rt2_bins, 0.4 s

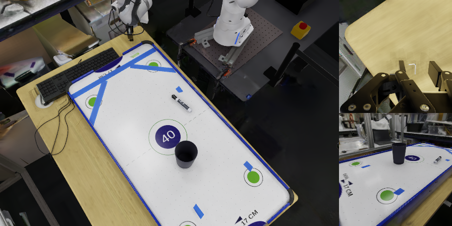R 345 -384 31, 1 1 -100, 60 80 1, 39. Camera 905 574 1210, -30 -34 -89, -75 66 0

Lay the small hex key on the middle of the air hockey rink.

0 128 128 120 128 128 128 140
